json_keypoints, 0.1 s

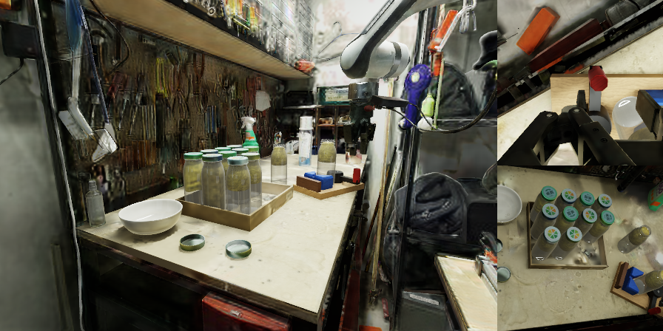R 370 -397 144, 0 1 -100, 50 86 1, 53. Camera 311 492 262, 46 -87 -19, -88 -47 -1
{"arm": {"points": [370.0, -398.3, 263.9, 351.8, -429.1, 143.6, 388.6, -365.9, 144.1]}}

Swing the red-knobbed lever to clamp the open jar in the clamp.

{"arm": {"points": [370.0, -402.3, 233.9, 351.0, -433.7, 113.9, 388.0, -370.2, 113.9]}}
